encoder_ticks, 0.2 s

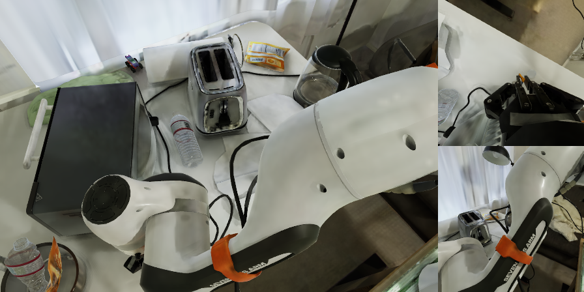R joints 37 43 17 -91 -19 132 38, 433 539 68, 0 -3 -100, -43 90 -3, 14. Camera 236 495 768, 45 -29 -85, -52 -85 1
2472,2540,2238,1012,1836,3547,2476,14

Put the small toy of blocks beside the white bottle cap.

2529,2634,2236,1169,1842,3495,2513,0
